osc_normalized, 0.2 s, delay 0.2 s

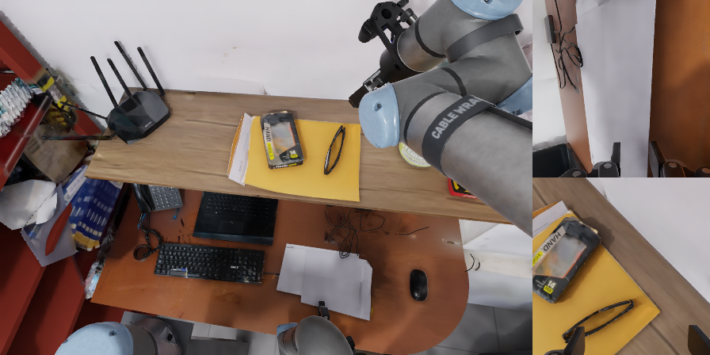R 577 -95 776, 27 32 -91, 77 -64 0, 87. L 210 -79 36, 85 11 -51, -52 5 -85, 29. Camera 74 -2 1322, 44 14 -88, 15 -98 -8

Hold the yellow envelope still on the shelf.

[0.000, -0.001, -0.002, 0.000, 0.000, 0.000, -0.99, -0.042, 0.005, 0.176, 0.002, 0.006, 0.000, -0.74]
